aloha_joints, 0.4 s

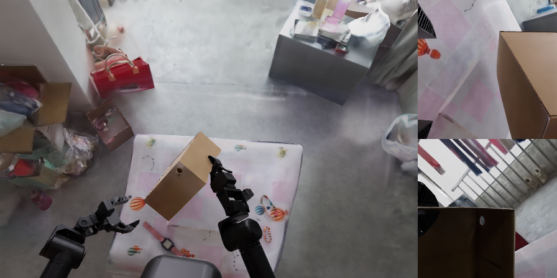R joints -6 -12 26 -98 -146 -10 -12, 560 -31 272, 86 46 -21, -47 57 -68, 3. L joints 21 40 -1 -99 11 8 -43, 367 255 136, 49 -64 -59, -80 -60 0, 94. Camera 78 -49 1401, 45 2 -89, 8 -100 1
[0.358, 0.698, -0.015, -1.736, 0.193, 0.139, -0.749, 1.00, -0.107, -0.202, 0.450, -1.716, -2.550, -0.170, -0.202, 0.04]

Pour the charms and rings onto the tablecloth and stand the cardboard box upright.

[0.358, 0.698, -0.015, -1.736, 0.193, 0.139, -0.749, 1.00, -0.096, -0.281, 0.472, -1.643, -2.678, -0.030, -0.055, 0.00]
